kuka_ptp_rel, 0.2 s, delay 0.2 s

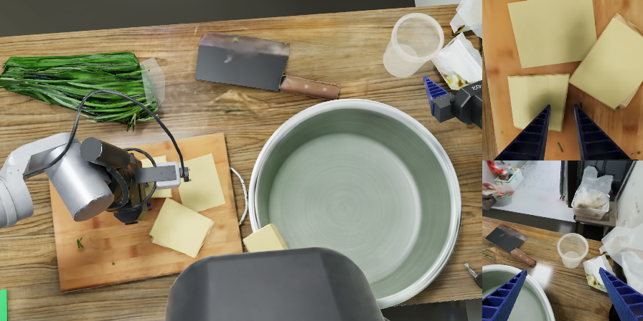R joints 6 -52 -21 -117 -67 56 -100, 429 -383 257, 77 23 -60, 28 -96 -2, 103. L joints -58 60 -83 -101 70 47 116, 309 157 37, 1 -28 -96, -100 -6 0, 34. Camera 130 -6 1148, 20 -2 -98, -10 -100 0

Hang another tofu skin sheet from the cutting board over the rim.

L: PTP_REL {A1 0.12, A2 -0.17, A3 -0.01, A4 0.35, A5 0.01, A6 -0.14, A7 0.21}
L: GRIP(35.0)
